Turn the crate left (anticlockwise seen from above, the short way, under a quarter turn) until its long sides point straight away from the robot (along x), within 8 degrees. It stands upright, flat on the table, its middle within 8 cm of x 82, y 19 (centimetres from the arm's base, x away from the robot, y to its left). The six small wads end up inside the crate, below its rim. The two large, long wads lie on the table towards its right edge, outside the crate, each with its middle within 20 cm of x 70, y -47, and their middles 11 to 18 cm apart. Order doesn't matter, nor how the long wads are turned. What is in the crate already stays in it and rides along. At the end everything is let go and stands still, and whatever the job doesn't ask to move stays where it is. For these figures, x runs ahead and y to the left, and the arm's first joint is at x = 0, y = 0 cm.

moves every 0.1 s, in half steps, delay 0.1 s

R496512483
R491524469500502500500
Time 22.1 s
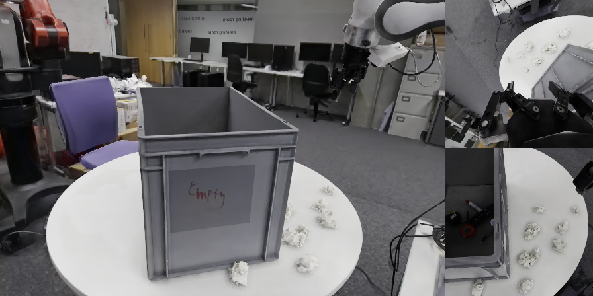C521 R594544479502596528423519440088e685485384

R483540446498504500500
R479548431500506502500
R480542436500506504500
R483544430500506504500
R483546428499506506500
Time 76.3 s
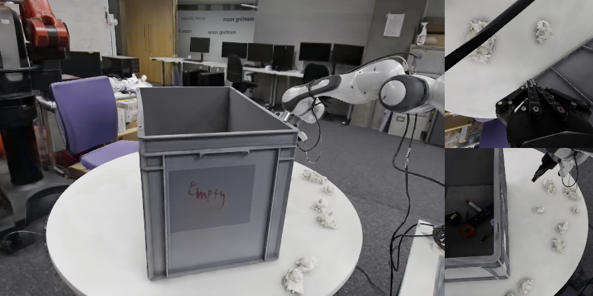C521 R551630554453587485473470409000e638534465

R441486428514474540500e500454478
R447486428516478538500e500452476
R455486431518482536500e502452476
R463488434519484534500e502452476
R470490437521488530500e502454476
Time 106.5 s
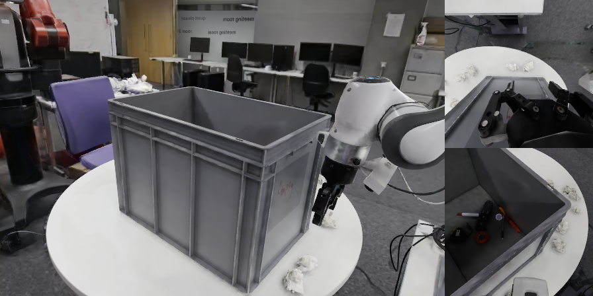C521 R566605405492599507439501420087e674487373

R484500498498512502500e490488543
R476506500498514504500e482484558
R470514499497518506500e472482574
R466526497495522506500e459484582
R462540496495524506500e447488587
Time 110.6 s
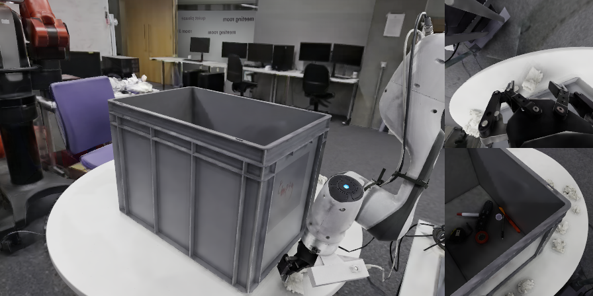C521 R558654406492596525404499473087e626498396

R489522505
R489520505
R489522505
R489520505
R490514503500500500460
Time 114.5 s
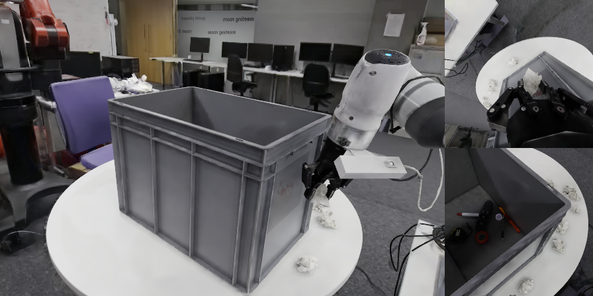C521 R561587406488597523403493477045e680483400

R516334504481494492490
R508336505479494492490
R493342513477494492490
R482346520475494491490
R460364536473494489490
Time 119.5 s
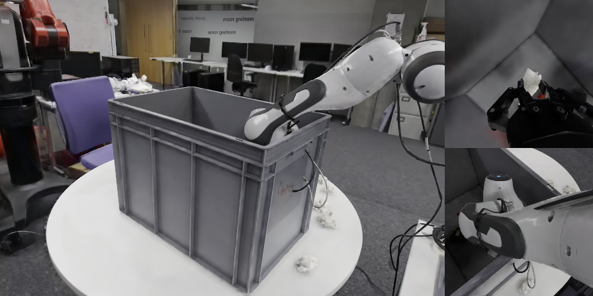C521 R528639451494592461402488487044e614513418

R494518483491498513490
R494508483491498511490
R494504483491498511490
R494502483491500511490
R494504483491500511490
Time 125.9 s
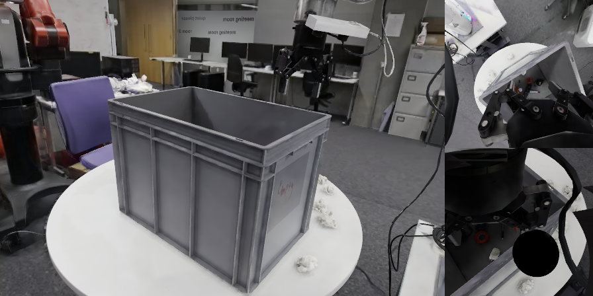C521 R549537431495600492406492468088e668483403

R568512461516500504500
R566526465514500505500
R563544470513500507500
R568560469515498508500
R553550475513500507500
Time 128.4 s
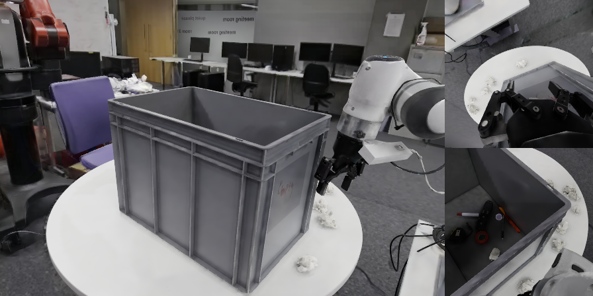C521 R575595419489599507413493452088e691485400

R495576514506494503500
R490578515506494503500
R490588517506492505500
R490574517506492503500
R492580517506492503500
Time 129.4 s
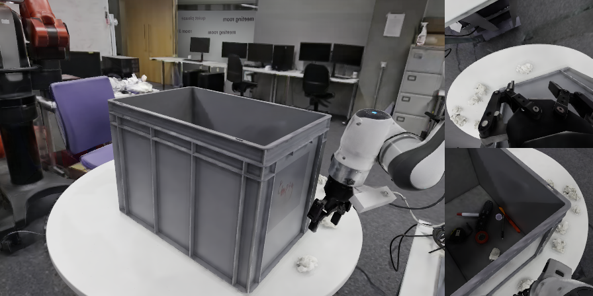C521 R574626422486599509416493447088e665483403

R487564513504492504500
R487558511504494504500
R487544509
R485536507
R481528504
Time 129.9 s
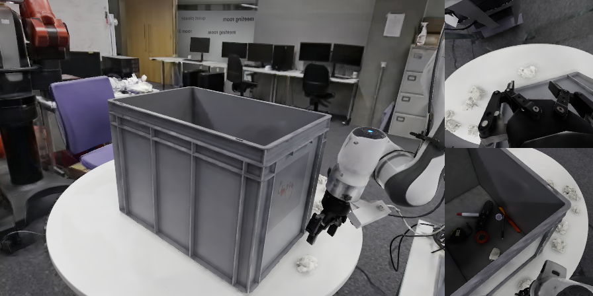C521 R575637424486599509418493443088e653486404

R481524504
R482522502502498504500
R482522502
R482520500
R482520500
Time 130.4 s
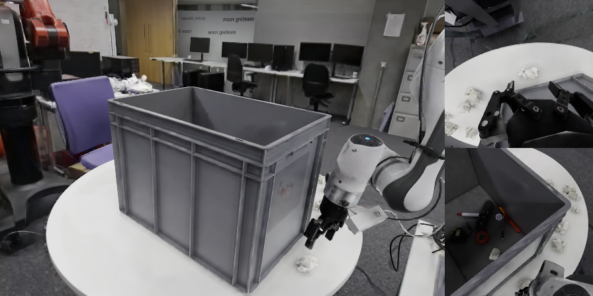C521 R575641425485598509418493442088e647488406

R482516498
R484510496
R485504492
R485500492
R483498490
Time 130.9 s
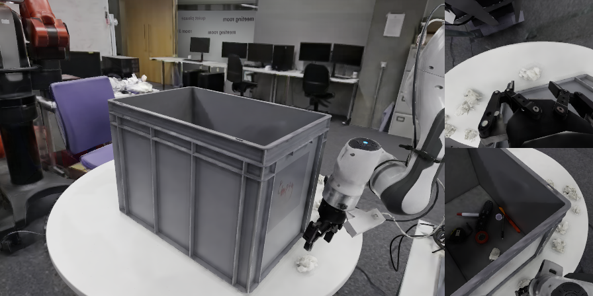C521 R574644426485598510418494442088e643489406

R483498490
R487498493
R492500495
hold
hold
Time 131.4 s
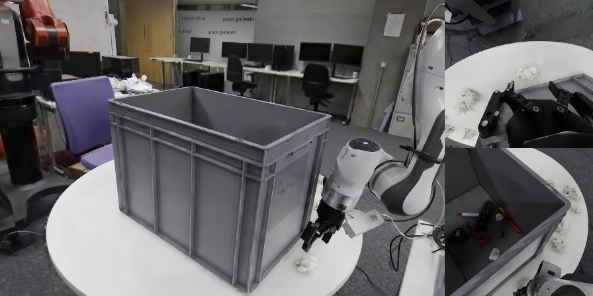C521 R572643425484598510419492442088e643489406

hold
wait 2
R504520500498506496500
R506540503497514492500
R504554504497514492500
R498560504499510494500
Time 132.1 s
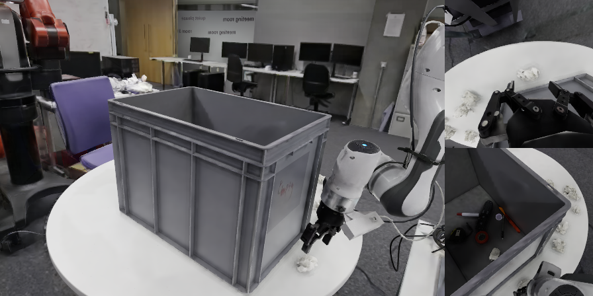C521 R573646425485598510417493445088e640490406

R494556503498506496500
R492548503
R492536503
R492528503
R494524503
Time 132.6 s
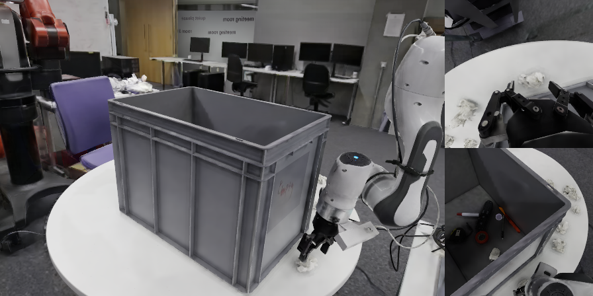C521 R573654426488599510416495447088e631495406

R494522503
R496522502
R496522502
R496516502500502500460
R496510502500502500460
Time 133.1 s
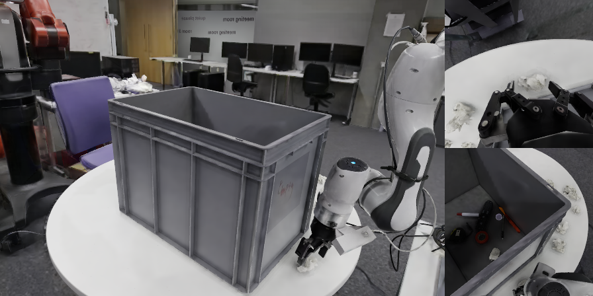C521 R572658426488599509416495447086e627498406

R496504502500504502460
R498500502500504502460
R500500500500502500460
R500500500500502500460
R504502500500502498460
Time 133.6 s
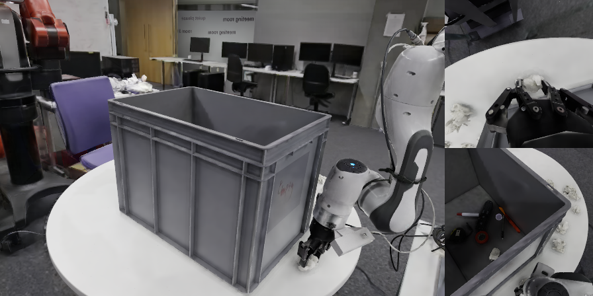C521 R571659426487599510416494447051e625499406

R504502500500502498460
R504502500500500498460
R504502498
R506502499
R506502499
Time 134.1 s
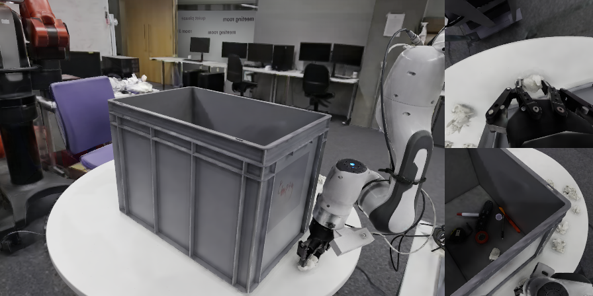C521 R571659426487599510415494448051e625499406

R506502499
R506502499
R506502499
R506502499
R506502499
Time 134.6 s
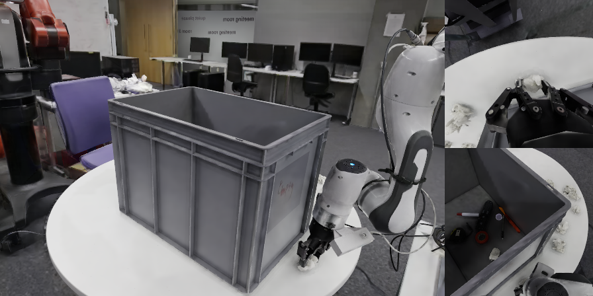C521 R571659426487599510415494448051e626499406

R506502501
R506502501
R506502501
R506502501
R505474494
R505446490500504500490
R508404483
R506364477502508504490
R507328475501510506490
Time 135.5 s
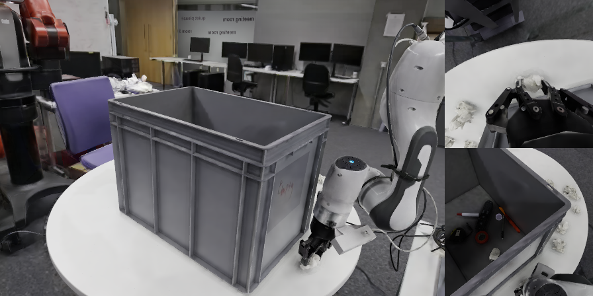C521 R572657425490599510415497448051e628497405

R508356481501508506490
R510348479499510508490
R514344477499508508490
R512330477499508506490
R508314479499506508490
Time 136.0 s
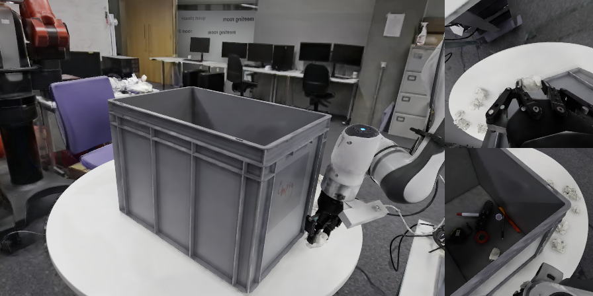C521 R573632422491599512412498452051e656485403

R506356484499504508490
R505354486499504510490
R503352490497506508490
R499336490497506506490
R491320493495506508490
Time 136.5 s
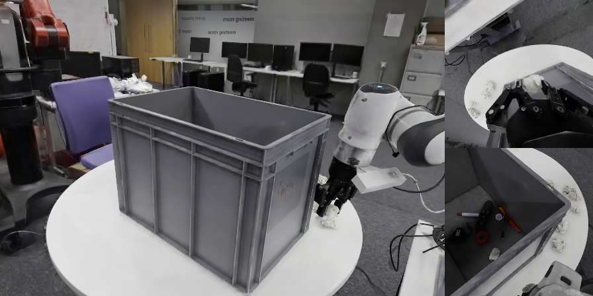C521 R575607418491599511411497455051e682483402

R488360497497504508490
R488360501495506508490
R486356503495506506490
R479338504494508503490
R469322509494508503490
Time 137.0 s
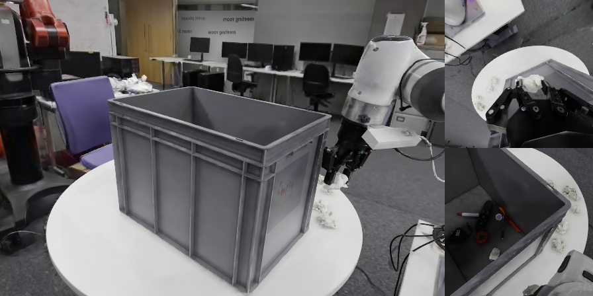C521 R575585416490599508410494457051e696486403

R463316512492508503490
R468364515496506504490
R455370524494508503490
R446370533492508501490
R418368550488510501490
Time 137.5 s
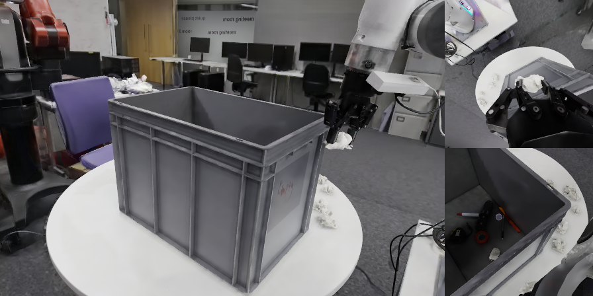C521 R571556416489599503409491460051e698487403

R393370567486512501490
R407408561490510499490
R405442565492508497490
R405466563492508497490
R401474568492508499490
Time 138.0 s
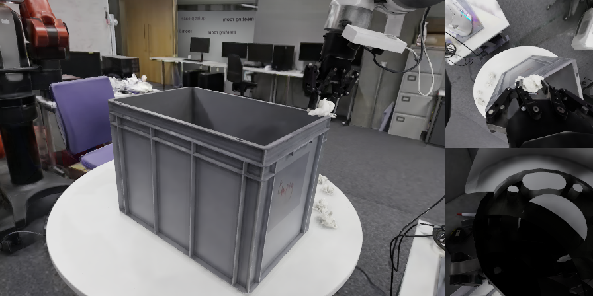C521 R560541421489599495408488464051e686484404

R417476562494508499490
R419490564494508499490
R419504564494508499490
R414514570492508499490
R429512565496508500490
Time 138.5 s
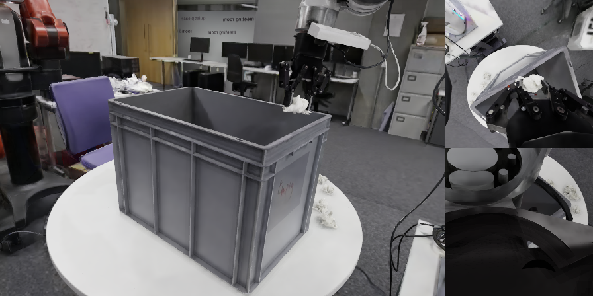C521 R545542428490599487407486466051e668483405

R433524566496508500490
R437536562496506502490
R435546564494506501490
R444536561498508504490
R443544563498508504490
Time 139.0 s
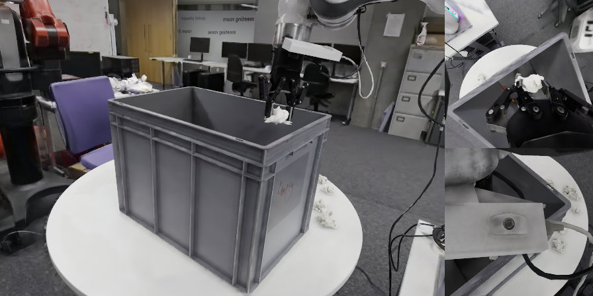C521 R536551433492598480406486468050e655485405

R444552559498508504490
R444562559495508506490
R452550557497508506490
R454554558500508504490
R454558556500508504490
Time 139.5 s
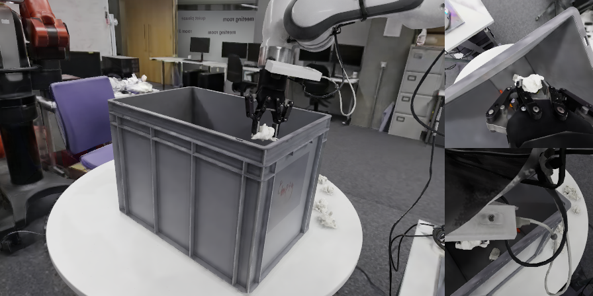C521 R530563436493597475406485469050e645488406

R452566555497506506490
R458552552499506506490
R460558552499506506490
R461562550499508506490
R459570548497508506490
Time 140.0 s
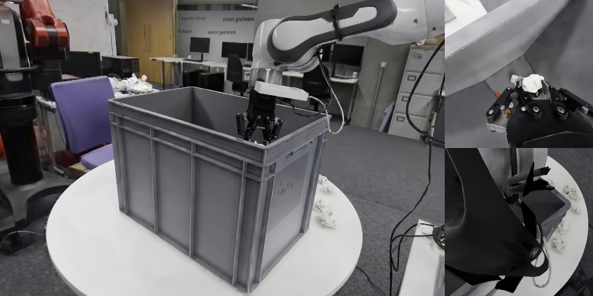C521 R525578439493595470406483470050e636492407

R465558547499506506490
R467564545499506506490
R467566543499506506490
R465574543497508506490
R470560541499508506490
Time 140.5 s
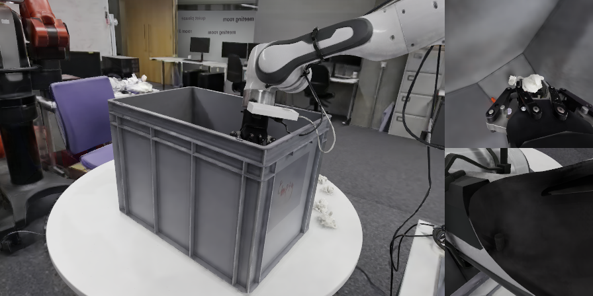C521 R522592441492593465406481472050e629497409

R472566541499508506490
R474570540499506508490
R474578540499506508490
R478564540501506506490
R480568538501508506490
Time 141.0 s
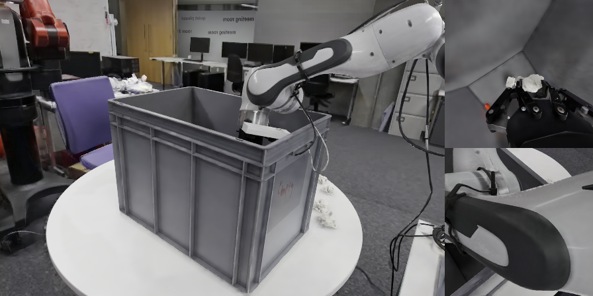C521 R519607442491592461406479473050e622502411

R480570534501508508490
R480578534499508510490
R484564535501508508490
R486570535501508508490
R487572533501508508490
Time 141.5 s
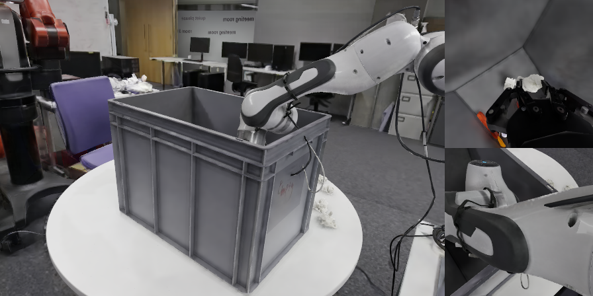C521 R518621442489590458406476475050e617508414

R487574531499508508490
R489560531501508506490
R489552533501508506490
R487542533503506506490
R487534533503506508490
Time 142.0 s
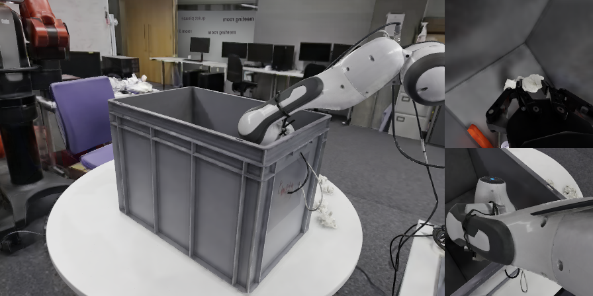C521 R518636442486588455406474477050e612514416

R485530533503506506490
R486524535503508506490
R486514535505506507490
R484510535505506507490
R484508535506506505490
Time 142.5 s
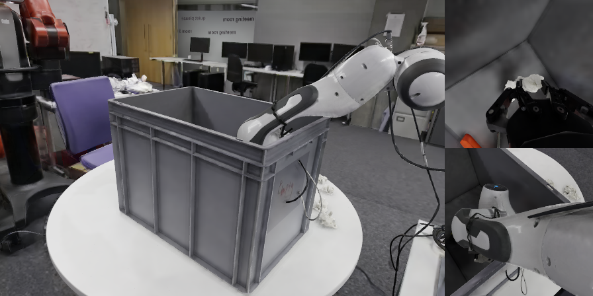C521 R518642441485587454407472477050e610517418

R484510535506508505490
R484512535506508505490
R484512535506506505490
R484506537506506505490
R484500537506506505490
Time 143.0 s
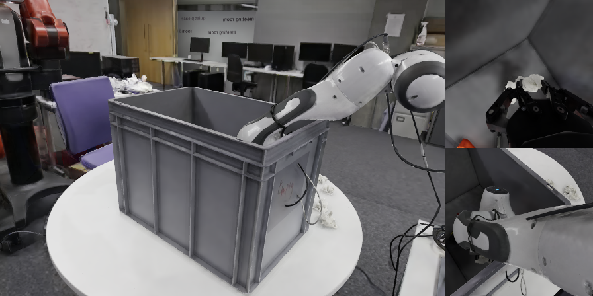C521 R518645441485587454407472478050e610518418

R482496538506506505490
R482494538505506507490
R482494536506506505490
R484494537506506505490
R487496531504506504490
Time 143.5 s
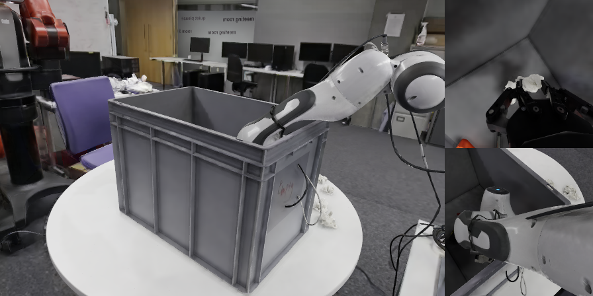C521 R517645441484587454407471478050e609518419

R492498521
R497500510
hold
hold
hold
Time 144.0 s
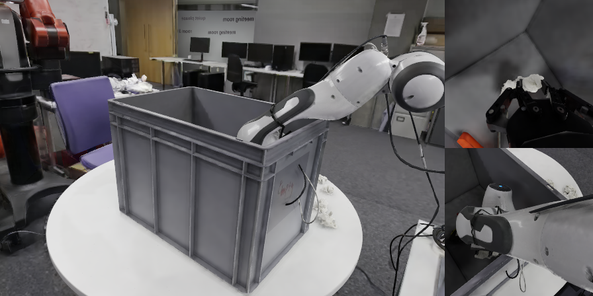C521 R516645446480588456407469480050e610519420

hold
hold
hold
R502500500502500498520
R502500500502500498520
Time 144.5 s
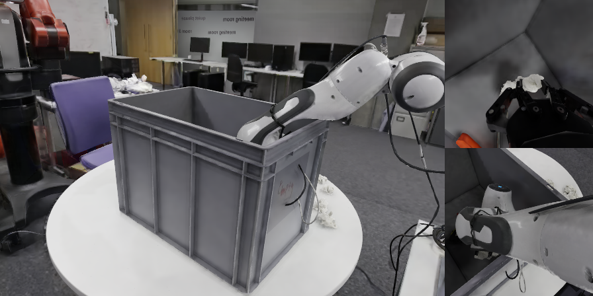C521 R516645445480587456407469480050e610519420

R502500500502500498520
R502500500500500498513
hold
hold
R504500502
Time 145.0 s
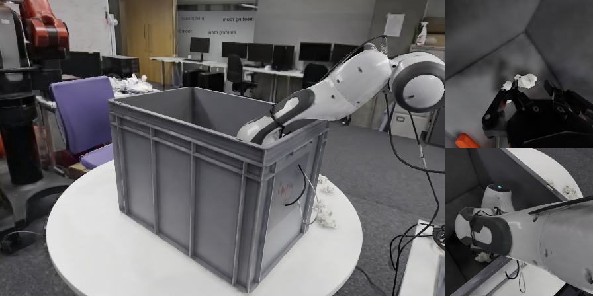C521 R515645445480588456407469480070e610519420

hold
hold
hold
hold
hold
R500478502500496500500
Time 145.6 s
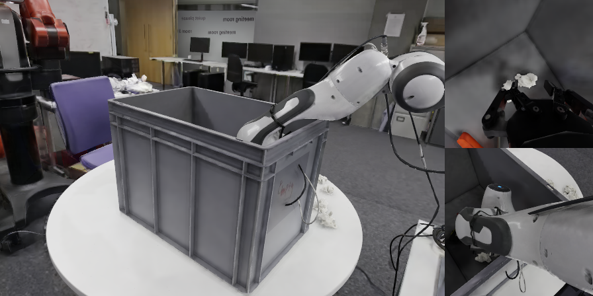C521 R516645446481588456407470480070e610518420

R497458506502492502500
R497422510504486502500
R499390514506482503500
R502358516508476503518
R508340519510474505518
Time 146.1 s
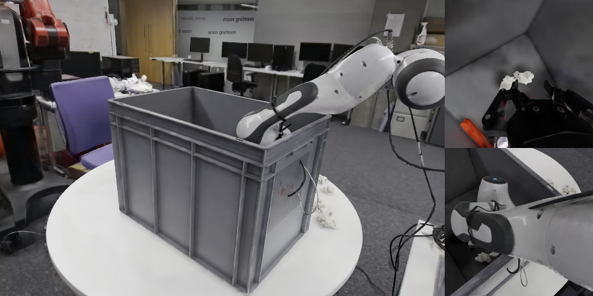C521 R515637448484589458409470472071e612516420

R514332522512474505515
R518332524512474505505
R524334525512472505500
R526338525511472507500
R529342529511470509500
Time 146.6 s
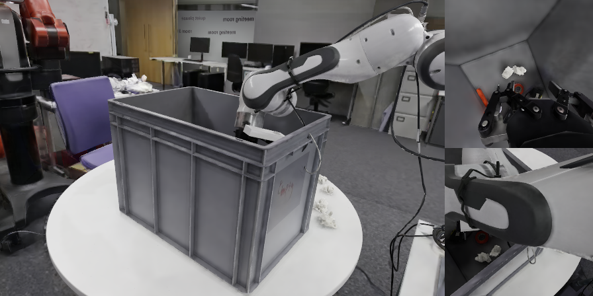C521 R516607454488592464415472456088e621506418

R531344531509468509500
R536346538509466511500
R538346542511466511500
R541350546511464511500
R543352549511464513500
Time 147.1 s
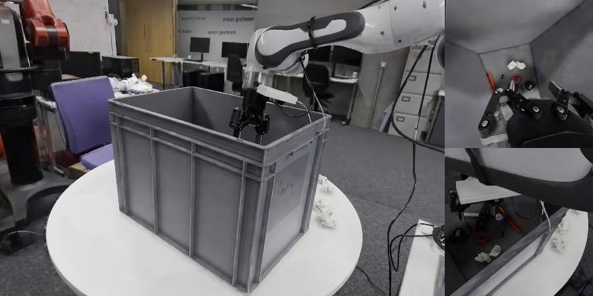C521 R521582460490595469423473442088e629499417

R547356553511462513500
R550360559511462513500
R557368568512462515500
R563376575512460515500
R563402575511462515500
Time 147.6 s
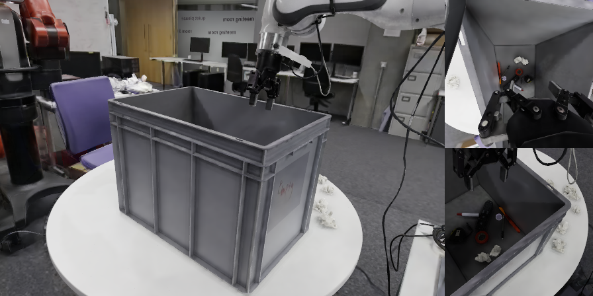C521 R531553473489596476437475426088e636495419

R559424570509464513500
R554440566509466511500
R537460546505472509500
R537470548505472511500
R541476554505470511500
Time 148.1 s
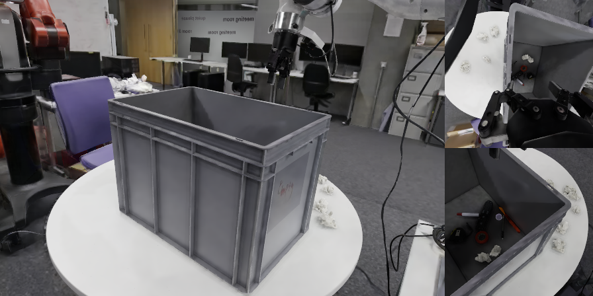C521 R542540486486597480450476417088e640494421

R550478565507468513500
R541482552505472511500
R543494553505472511500
R543504555505470511500
R548514561505466513500
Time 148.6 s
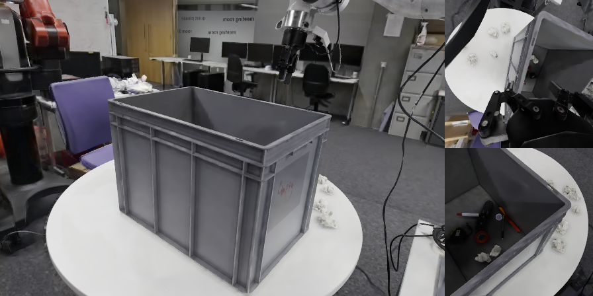C521 R550539496485597482460478411088e642494424

R537514550503472510500
R531534547503472512500
R526548545503470512500
R523564547505468515500
R514552538503474514500
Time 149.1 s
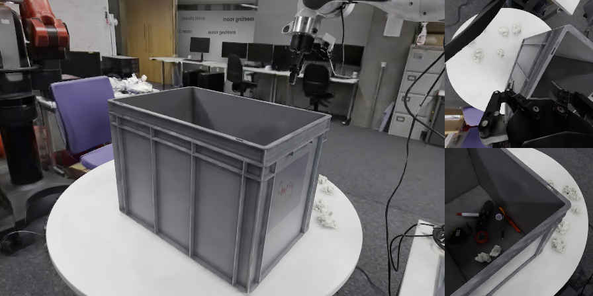C521 R559542507485597483472479406088e643494427

R512560535503474514500
R509566531502474516500
R507578533502472516500
R504564524502476516500
R500568522500478516500
